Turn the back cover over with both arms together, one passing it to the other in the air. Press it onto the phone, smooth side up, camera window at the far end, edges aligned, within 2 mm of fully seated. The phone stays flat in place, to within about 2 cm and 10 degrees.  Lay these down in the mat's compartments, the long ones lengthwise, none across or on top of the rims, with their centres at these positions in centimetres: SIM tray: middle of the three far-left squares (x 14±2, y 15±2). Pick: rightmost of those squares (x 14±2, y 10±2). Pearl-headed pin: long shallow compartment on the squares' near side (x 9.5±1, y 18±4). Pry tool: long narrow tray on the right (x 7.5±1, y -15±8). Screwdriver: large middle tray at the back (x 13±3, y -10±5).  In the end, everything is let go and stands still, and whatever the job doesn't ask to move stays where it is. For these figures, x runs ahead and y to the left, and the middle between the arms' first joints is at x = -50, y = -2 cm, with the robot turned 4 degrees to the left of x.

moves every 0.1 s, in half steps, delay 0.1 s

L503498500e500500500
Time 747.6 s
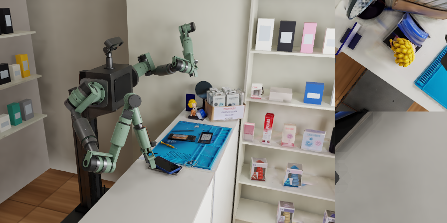C520 R479696581527596489532480407077e431678556 L545641793528595490531481407077e530613748

L515490496504504499500e496498495
L532480496508506501500e492498493
L547474489511510502500e491496492
L560470480513514500500e489496488
L571468464511518502500e489496488
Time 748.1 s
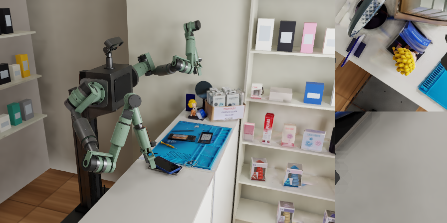C520 R479696581527596489532480407077e431678556 L553637793526597496527489404077e529613747

L577470446512522503500e486496488
L579478425511524504500e484496485
L576488405508526507500e484496485
L565498388506530508500e485496486
L547508374503530510500e484498485
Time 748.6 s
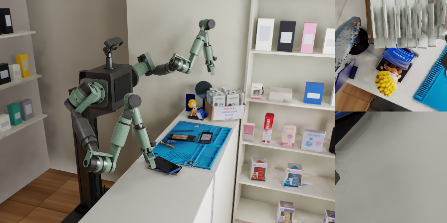C520 R479696581527596489532480407077e431678556 L574632775520598501507500400077e526612744

L530518367501528512500e484496485
L511526369501526514500e485498486
L493530375499524516500e486496488
L482530391499522516500e487496490
L475526411498516514500e490496493
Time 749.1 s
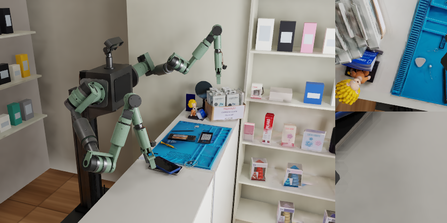C520 R479696581527596489532480407077e431678556 L579638744508600499486500401077e523612741

L476518435498512511500e492498493
L484510462499508506500e494498495
L492502483e495500496
L497498492
L498498497
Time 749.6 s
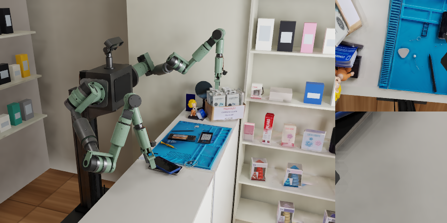C520 R479696581527596489532480407077e431678556 L575643730499600498477498403077e521612740

L498498497
L498498497
L498498497
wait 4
L503500498502502499500e501498502
L510500493503506498500e501496502
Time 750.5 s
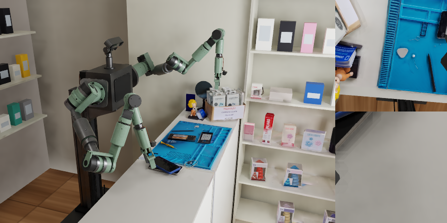C520 R479696581527596489532480407077e431678556 L575643729500600498476498403077e521611740

L521500484504512495500e502492503
L529500475504520492500e505490506
L536502468506526491500e505488506
L540506460507530490500e506484508
L541508451509534488500e507484510
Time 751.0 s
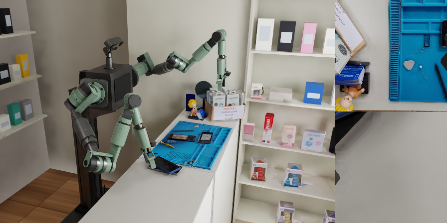C520 R479696581527596489532480407077e431678556 L582644723507600502460505409077e522609741

L539514443509538488500e508482511
L534520436507542490500e508480511
L528528434508546491500e508478511
L520536430510548493500e508476514
L508544428506548495500e509476516
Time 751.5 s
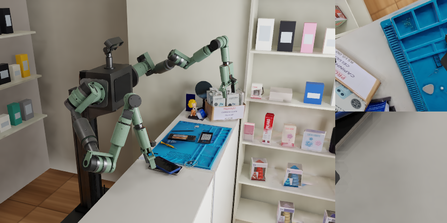C520 R479696581527596489532480407077e431678556 L591650706518598505428517433077e524604744

L495552431506548498500e508478514
L483564438507546500500e508474517
L472570446507546502500e511478517
L461574452504544505500e521478524
L449580456503546508500e514478522
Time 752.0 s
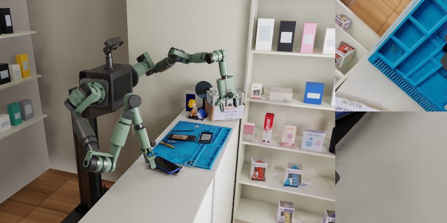C520 R479696581527596489532480407077e431678556 L587667689519598502406519472077e526597748

L444576472504542509500e505482514
L440578488503536510500e508478517
L434574495503532510500e506476518
L436566506503528510500e505480516
L438562512501524512500e504480515
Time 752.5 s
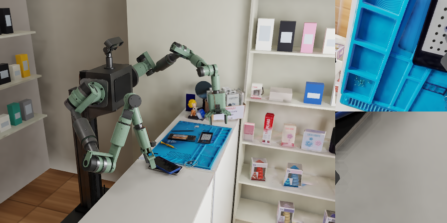C520 R479696581527596489532480407077e431678556 L570688684511599500401511508077e528591753

L444554515500520510500e502482513
L452542516500516507500e504486512
L461532515500512507500e503490508
L471524512502510506500e501494504
L483512508500506503500e500496503
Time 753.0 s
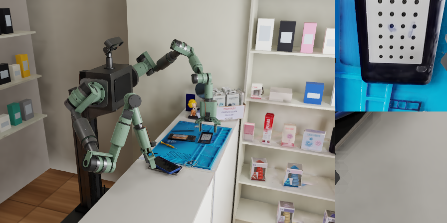C520 R479696581527596489532480407077e431678556 L558699687503600499403503524077e529588756

L494504502e501496504
hold
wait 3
L501502502
L501504502
L503506500
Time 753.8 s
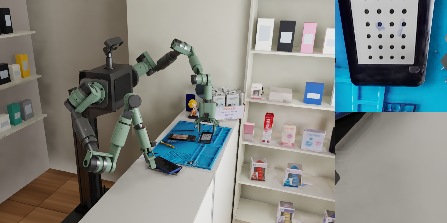C520 R479696581527596489532480407077e431678556 L556701688501600499404501526077e529587756

L503506500
L501504502
L501504502
L503506500
L503506500e510512503
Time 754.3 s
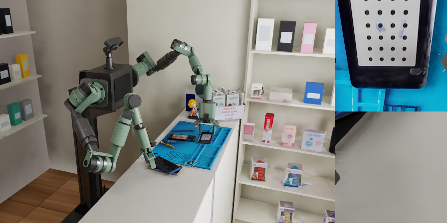C520 R479696581527596489532480407077e431678556 L556702688501600499404501526077e530587756

L501504502e511512504
L501504502
L501506502
L501506502
L501504502
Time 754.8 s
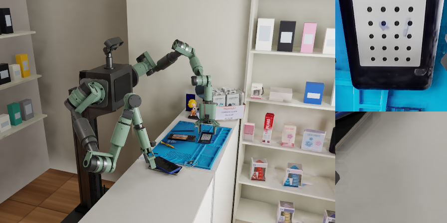C520 R479696581527596489532480407077e431678556 L557703689501600499404502526077e531589757

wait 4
L501500502
L500502503
L500504503
L501502504
L501502504
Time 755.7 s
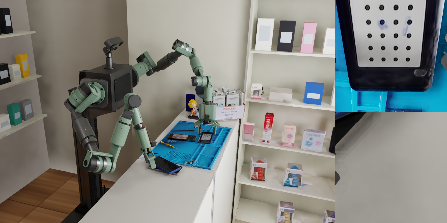C520 R479696581527596489532480407077e431678556 L556704689501600499404501526077e531589757

L500502503
L500504503
L500504503
hold
hold
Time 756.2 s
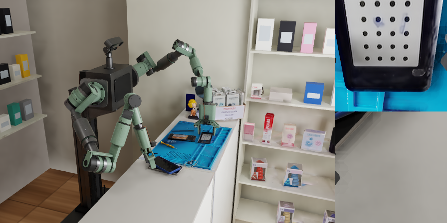C520 R479696581527596489532480407077e431678556 L556705690501600499404501526077e532589758

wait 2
L500502503
L500504503
L501504502
L501504502
L501504502
L501506502
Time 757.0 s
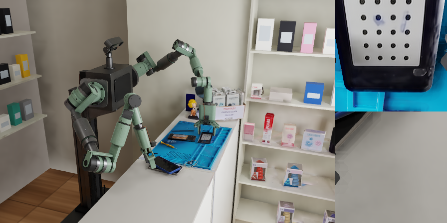C520 R479696581527596489532480407077e431678556 L556706690501600499404502526077e532589758

L501506502
L498504501
L498504501
hold
hold
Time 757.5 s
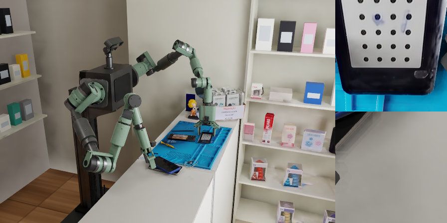C520 R479696581527596489532480407077e431678556 L556707690501600499404502526077e532590758

Le507508502
Le507508502
hold
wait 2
L501500502500500500495
L500500500500500500495
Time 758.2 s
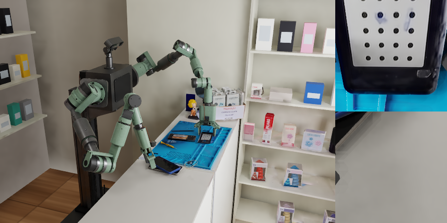C520 R479696581527596489532480407077e431678556 L557707691502600499404502526076e533590759

L500500500500500500495
L500500500500500500492
L500500500500500500495
L500502500500500500495
L500492500500500500506
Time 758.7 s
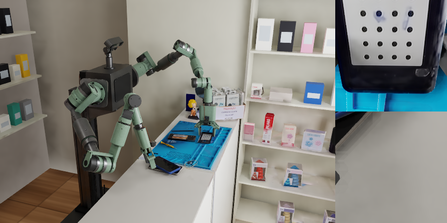C520 R479696581527596489532480407077e431678556 L557707691501600499404502526072e533590759

L500480500
L500474500
L500472500
L500480500
L502480499
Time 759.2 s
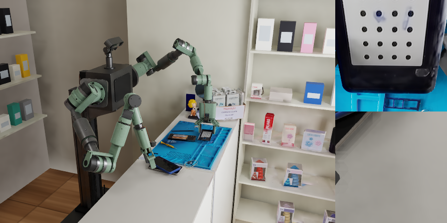C520 R479696581527596489532480407077e431678556 L557702691502600499404502526072e533588760

L502474499
L500474500
L500488500
hold
hold
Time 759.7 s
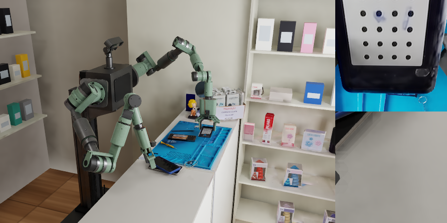C520 R479696581527596489532480407077e431678556 L557698691502600499404502526072e532585760

hold
L495500496500498503500e499502498
L484500492498496507500e502506499
L470500487495494514500e507508502
L456500478491490522500e509510506
L446496468486488528500e514512509
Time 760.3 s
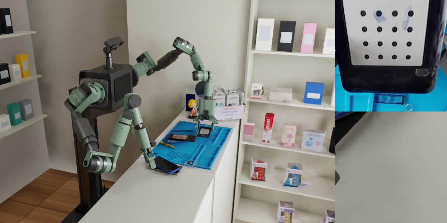C520 R479696581527596489532480407077e431678556 L552697689494600496403495523072e533586761

L437486460483486533500e517516512
L431474452482484539500e517518512
L428462444480484543500e518522511
L429448436477482545500e521522514
L435430431475480547500e522524519
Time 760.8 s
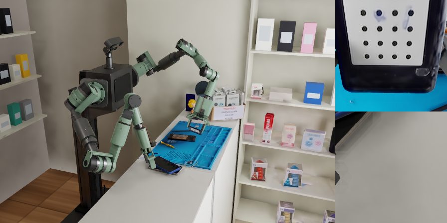C520 R479696581527596489532480407077e431678556 L534690676462589476408464512072e537591764

L446412428472480549500e522524519
L460396427469480549500e522526519
L475382431469482549500e522526519
L490370437468482547500e519528518
L505362444467482545500e520524523
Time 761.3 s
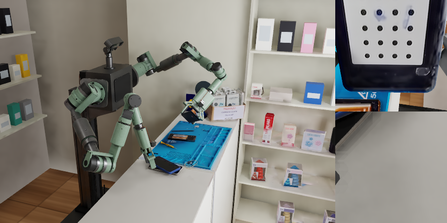C520 R479696581527596489532480407077e431678556 L523666658437558449428432512072e543597768

L523358455465482544500e519524521
L537360467469482541500e517524519
L546366478471484537500e516524518
L552376488471486535500e512522516
L555392496473488531500e510520513
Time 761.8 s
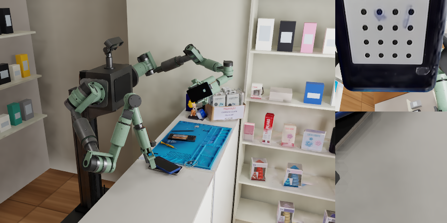C520 R479696581527596489532480407077e431678556 L530625646433507426459413529072e548604774

L552408503478490524500e508516511
L545426506482492519500e508512511
L535448506487494512500e506508511
L519472505493496508500e503504508
L507490502e502500506
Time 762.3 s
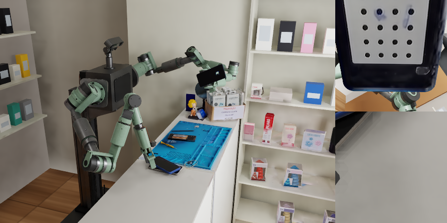C520 R479696581527596489532480407077e431678556 L542605647440483422472413540072e549608776

hold
hold
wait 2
R499500496e494498495
R494500482503506498500e470494480
R487498462505512494500e439488459
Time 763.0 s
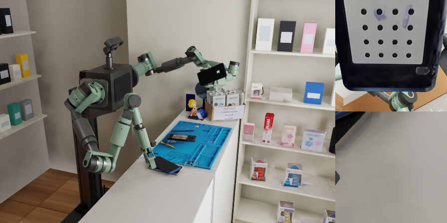C520 R479696580528595489531480407077e428677554 L543603647441481421473413541072e550608777

R479494446504514492500e411476442
R473486435504516489500e389458433
R470474430504518489500e371438430
R466460433503518488500e365414432
R468444441502516486500e364390440
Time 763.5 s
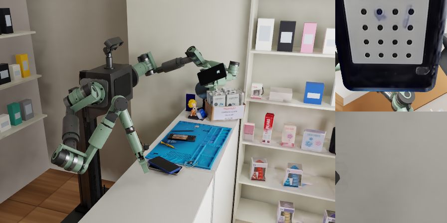C520 R473691565536593489515483403077e403666539 L543603647441481421473413541072e550608777

R475430457503514488500e375366452
R484422479502510489500e393348465
R494418502500504490500e417334480
R505418524501500492500e441332495
R512430546504498495500e468338507
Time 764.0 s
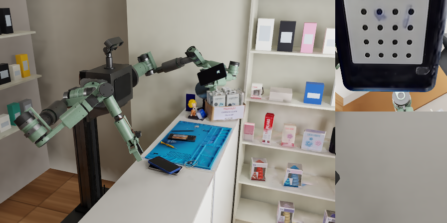C520 R470671560546588488503485401077e375629529 L543604647441481421473413541072e550608777

R519442561506496498500e492350516
R519460568507494502500e509370521
R520468563506494501500e517396522
R517482552506494501500e516428518
R507492530e511458512
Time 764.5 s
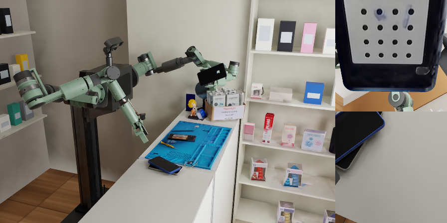C520 R475658577548587496508491401077e374596533 L543604647441481421473413541072e550608777

R501498512e506484505
hold
hold
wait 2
R503498500e503498500
R509490508503500500500e507494502
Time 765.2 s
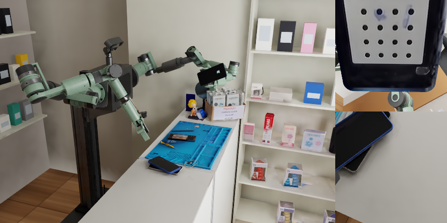C520 R476657579548588497508492401077e375591535 L543604647441481421473413541072e550608777

R516480518507498500500e512490503
R525474526510496500500e517488502
R532464536514496499500e528484504
R538458544517496499500e534484505
R547452552519494498500e544484505
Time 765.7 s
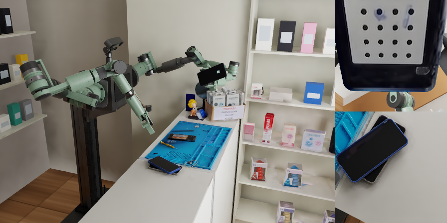C520 R482650586549587506511501401077e381588535 L543604647441481421473413541072e550608777

R553446560523494497500e548486504
R560440565526494498500e554488504
R562436568529492498500e561494504
R566432570533492497500e565502503
R570428570536492498500e567508502
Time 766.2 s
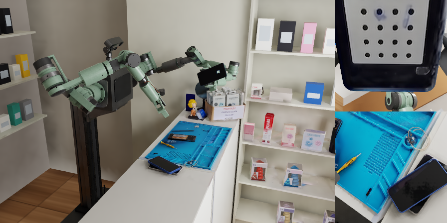C520 R498633604550581530518525405077e395585536 L543604647441481421473413541072e550608777

R572424566538492497500e570516502
R574422557539494495500e568524501
R574424544542496496500e566532500
R573424533542498496500e560538500
R571428517542500496500e556544500
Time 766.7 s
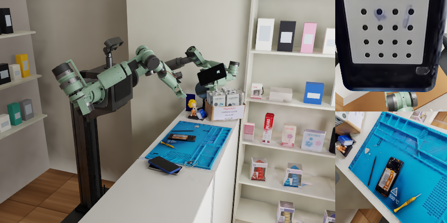C520 R518611619551561560525556421077e412591537 L543604647441481421473413541072e550608777

R567432502540502497500e550548500
R563438487540504497500e543548500
R556446478536504495500e534548499
R550456470532504496500e529544498
R542464466528504497500e523540500
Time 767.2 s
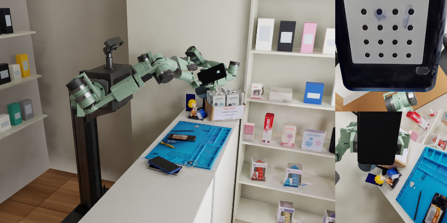C520 R534594618555536576527578444077e423602536 L543604647441481421473413541072e550608777

R533474467522506499500e517532499
R525482473516504498500e510524500
R514490485509502498500e507514500
R505496494e503504500
hold
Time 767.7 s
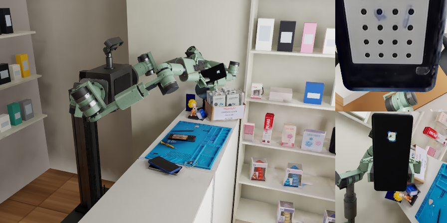C520 R542586611559520579528586458077e428610537 L543604647441481421473413541072e550608777

hold
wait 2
R529508528501500502500e526502511
R593524595504502502500e580504539
R623534652503504500500e615502566
R592530638e593498560
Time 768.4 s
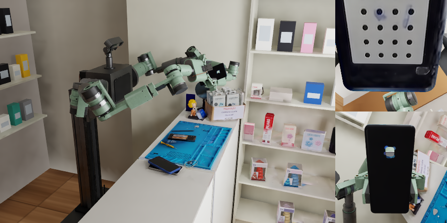C520 R555590624560519578526587459077e436610541 L543604647441481421473413541072e550608777

R536510563e540496530
R505500514
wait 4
R501502502
R504502502
R504500502
R504502505
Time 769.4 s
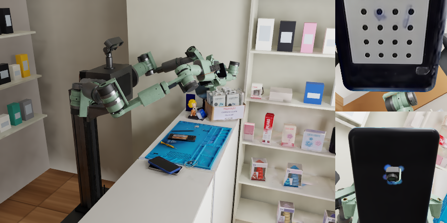C520 R563592637560519578526587459077e447610548 L543604647441481421473413541072e550608777

R504502505
R502500503
R502500503
R504502505
R504502505
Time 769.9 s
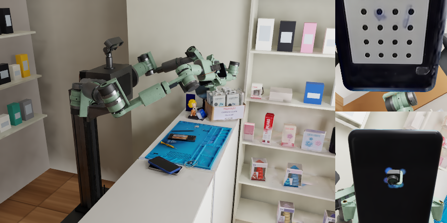C520 R564592638560519578526587459077e448610548 L543604647441481421473413541072e550608777

R502502503
hold
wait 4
R504500502
R504500502
R502502503
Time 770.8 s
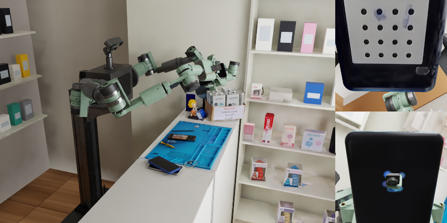C520 R565593639560519578526587459077e449610549 L543604647441481421473413541072e550608777

R504502502
R504502502
R502500503
R504500502
hold
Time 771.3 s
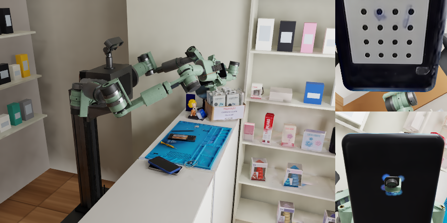C520 R566593639560519578526587459077e449610550 L543604647441481421473413541072e550608777

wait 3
R501500502
R502500503
R502502503
R504500505
R504500505
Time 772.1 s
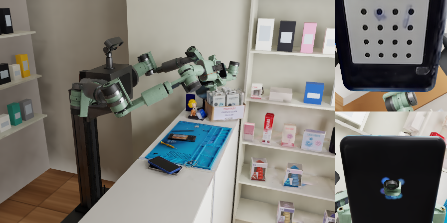C520 R566593640560519578526587459077e450610550 L543604647441481421473413541072e550608777

R502502503
R504500502
R504500502
hold
hold
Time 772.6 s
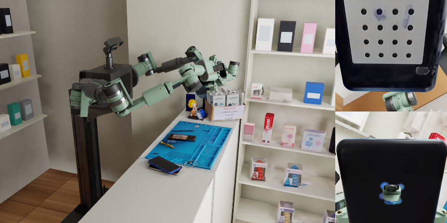C520 R567593641560519578526588459077e451610551 L543604647441481421473413541072e550608777

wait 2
R501500502500500500495
R500500500500500500495
R500500500500500500495
R500500500500500500490
R500500500500500500495
R500500500498500501492
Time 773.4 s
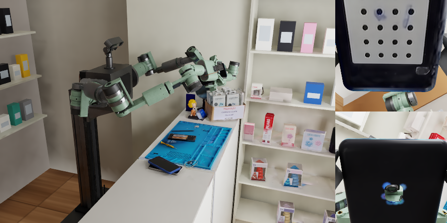C520 R567593641560519578526587459072e451610551 L543604647441481421473413541072e550608777

R500500500500500500495
R500500500500500500495
R500500500500500500505
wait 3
L500500500500500500514
hold
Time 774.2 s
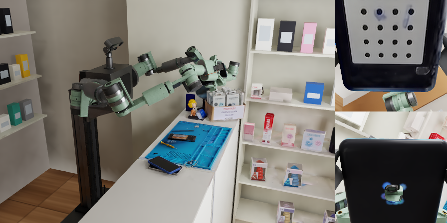C520 R567593641560519578526587459072e451610551 L543604647441481421473413541072e550608777

hold
hold
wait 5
R475492464e477502480
R427476400e429508446
R418474389e419506443
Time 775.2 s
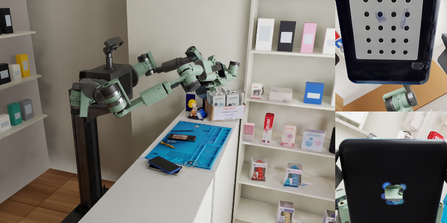C520 R562592635560519578526587458072e448610549 L543604647441481421473413541073e550608777

R459488443e458502471
R492500489
hold
hold
hold
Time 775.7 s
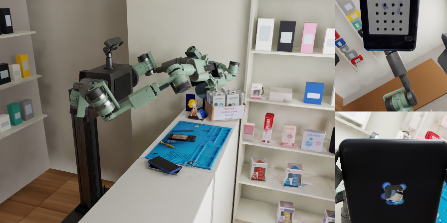C520 R555589624560519578526587459072e439611542 L543604647441481421473413541073e550607777

L493512498504502499500e499496498
L476544495518506494500e492484493
L462586496537508489500e487466490
L456622505552510486500e479450483
L465650524565510480500e471440475
L488670550576504475500e462430473
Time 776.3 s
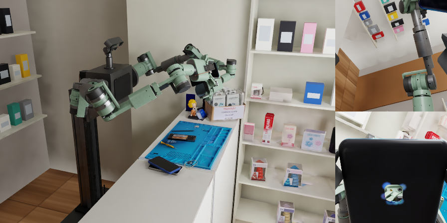C520 R555589624560519578526587459072e439611542 L535625648436511424468406513073e546599774

L521670580584494471500e455420477
L559656614587484469500e446418476
L593622643586476465500e439418476
L619584666582468463500e436422478
L629538676574462462500e434426482
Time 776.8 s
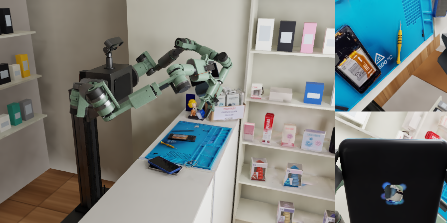C520 R555589624560519578526587459072e439611542 L549666678457578455451438439073e533579768

L628498674564456462500e435432487
L613468662554458462500e437440490
L592452641541462469500e447454493
L565454606529472475500e461468495
L536468561516484485500e475480497
